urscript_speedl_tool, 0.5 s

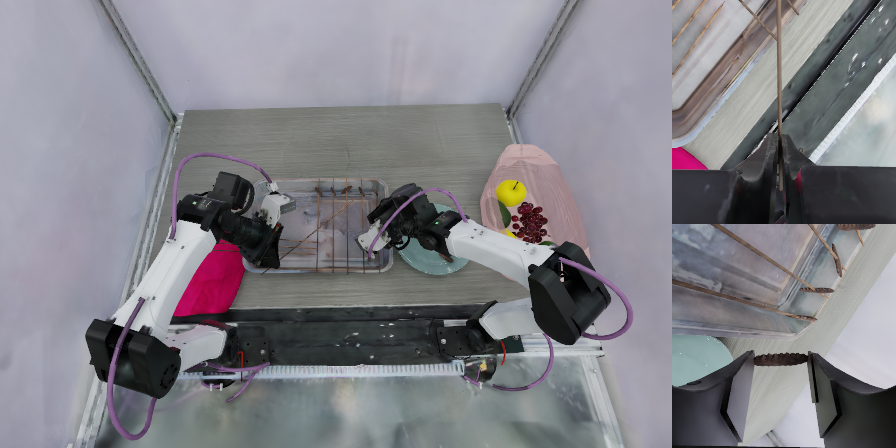R 120 835 480, -47 73 50, -48 -69 55, 45. L -146 769 317, 58 81 8, 63 -39 -67, 2. Camera 941, -1 88 47, 100 1 0

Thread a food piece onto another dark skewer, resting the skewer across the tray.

speedl(in_tool([0.003, -0.004, 0.005, 0.02, 0.01, -0.03]), a=5) # right
rq_move(126) # right
speedl(in_tool([0.000, -0.001, 0.000, 0.01, 0.00, 0.00]), a=5) # left
rq_move(255) # left
